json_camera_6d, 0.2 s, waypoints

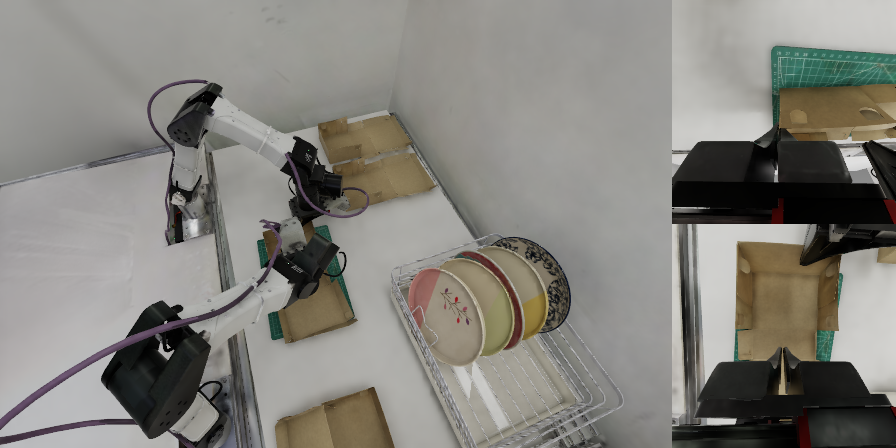R -97 121 809, -24 -14 96, 94 -30 19, 4. L -107 4 914, 1 58 82, 33 77 -55, 2. Camera 825, 0 -54 -84
{"right": {"position": [-0.097, 0.121, 0.809], "rotation": [-0.260, -0.944, -0.203, 0.936, -0.298, 0.185], "gripper": 0.004}, "left": {"position": [-0.107, 0.004, 0.914], "rotation": [0.943, -0.276, 0.186, 0.333, 0.768, -0.548], "gripper": 0.002}}

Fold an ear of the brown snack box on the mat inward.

{"right": {"position": [-0.137, 0.138, 0.801], "rotation": [-0.253, -0.945, -0.207, 0.941, -0.290, 0.174], "gripper": 0.003}, "left": {"position": [-0.107, 0.004, 0.914], "rotation": [0.943, -0.276, 0.186, 0.333, 0.768, -0.548], "gripper": 0.000}}
